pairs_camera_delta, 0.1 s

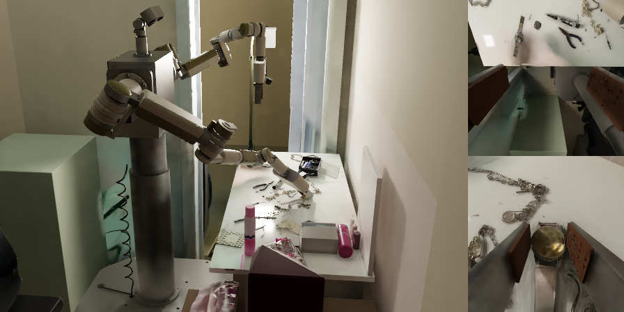R 305 159 2102, 59 55 58, 53 28 -80, 37. L 109 -252 2195, -2 94 34, -12 34 -93, 84. Camera 890, 0 -94 -34

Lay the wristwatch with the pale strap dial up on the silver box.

R: position x=+0 y=-20 z=-8 rotation rx=-0.1 ry=+0.0 rz=-0.2 grip=-6
